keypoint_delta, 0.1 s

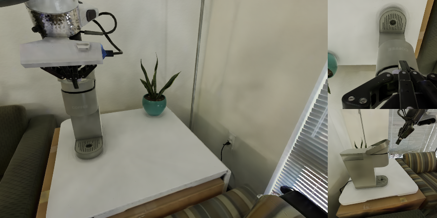R -239 173 469, -14 89 43, -94 1 -33, 0. Camera 503, 2 46 89, 100 -5 0

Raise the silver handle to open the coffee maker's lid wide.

R502497502495498503495498502
